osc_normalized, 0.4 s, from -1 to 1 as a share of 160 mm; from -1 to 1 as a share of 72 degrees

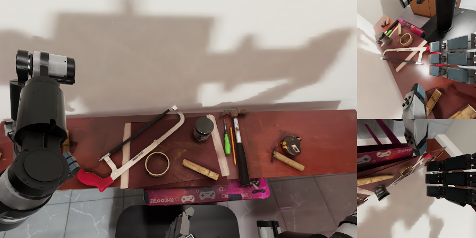R 224 21 103, 85 29 -45, -30 -44 -85, 28, tips -111 -68 128, -100 -101 128, -76 -118 128, -53 -137 120. L 451 388 116, 50 -61 -62, -86 -27 -43, 43, tips -113 65 131, -109 114 133, -84 131 131, -62 151 126. Base. Camera 221 57 734, 49 -5 -87, 0 -100 6

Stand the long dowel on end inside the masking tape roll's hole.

[0.000, 0.000, 0.000, 0.000, 0.000, 0.000, 0.52, 0.000, 0.000, 0.000, 0.000, 0.000, 0.000, 0.000, 0.000, 0.000, 0.000, 0.000, 0.000, -0.170, 0.969, -0.222, 0.467, -0.008, -0.300, 0.25, 0.000, 0.000, 0.000, 0.000, 0.000, 0.000, 0.000, 0.000, 0.000, 0.000, 0.000, 0.000, 0.000, 0.000, 0.000]
